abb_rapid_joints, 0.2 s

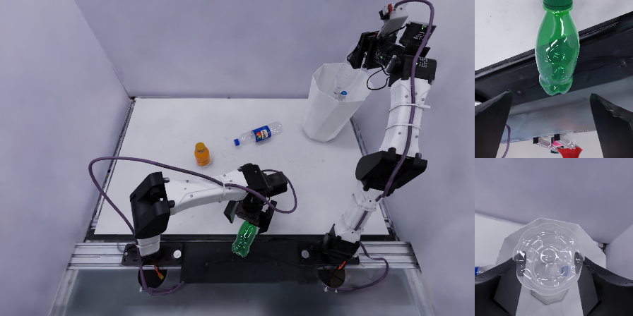R joints -16 120 144 -44 -27 -12, 551 -388 405, 93 21 -29, 23 -97 4, 58. L joints -70 109 89 -71 4 -46, 80 -16 109, -6 -1 -100, -40 -92 3, 93. Camera -111 10 854, 51 0 -86, 0 -100 0
T_ROB_R: MoveAbsJ [-15.8,119.8,143.7,-43.7,-26.7,-11.6], vmax, fine, tool0;
T_ROB_R: g_MoveTo 57.7;
T_ROB_L: MoveAbsJ [-70.3,108.7,88.8,-70.7,3.8,-46.3], vmax, fine, tool0;
T_ROB_L: g_MoveTo 92.9;

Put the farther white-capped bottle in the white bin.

T_ROB_R: MoveAbsJ [-14.0,127.6,145.7,-47.1,-28.7,-13.5], vmax, fine, tool0;
T_ROB_R: g_MoveTo 17.7;
T_ROB_L: MoveAbsJ [-70.9,109.9,85.7,-65.6,4.0,-46.5], vmax, fine, tool0;
T_ROB_L: g_MoveTo 93.4;
